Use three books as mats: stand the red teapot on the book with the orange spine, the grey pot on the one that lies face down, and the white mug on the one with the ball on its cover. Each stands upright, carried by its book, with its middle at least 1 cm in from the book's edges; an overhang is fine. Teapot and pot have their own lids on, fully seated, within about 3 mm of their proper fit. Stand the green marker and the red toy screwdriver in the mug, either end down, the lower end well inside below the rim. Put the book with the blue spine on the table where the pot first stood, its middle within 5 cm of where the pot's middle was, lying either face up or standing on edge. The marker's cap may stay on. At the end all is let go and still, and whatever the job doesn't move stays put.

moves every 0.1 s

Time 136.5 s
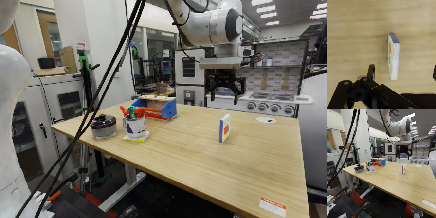C516 R556547409500600506421496562088e481449317

R502497500
hold
hold
hold
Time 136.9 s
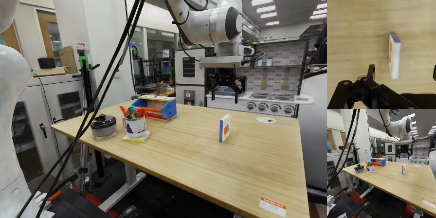C516 R557546409501600505421497561088e480449317

hold
hold
hold
hold
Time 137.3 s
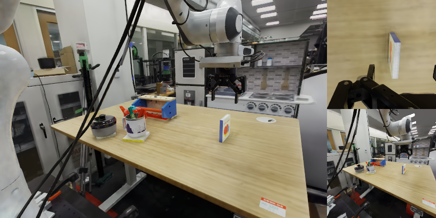C516 R557546409501600505421497561088e480449317

hold
hold
hold
hold
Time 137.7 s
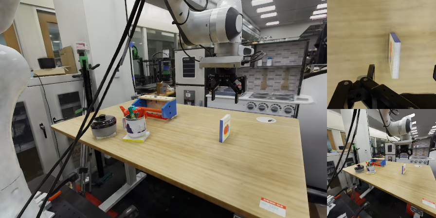C516 R557546409501600505421497561088e480449317

hold
hold
hold
hold
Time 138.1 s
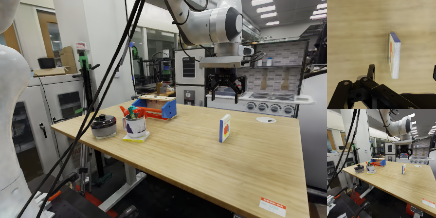C516 R557546409501600505421497561088e480449317

hold
hold
hold
hold
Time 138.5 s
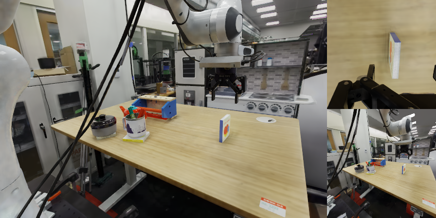C516 R557546409501600505421497561088e480449317

done
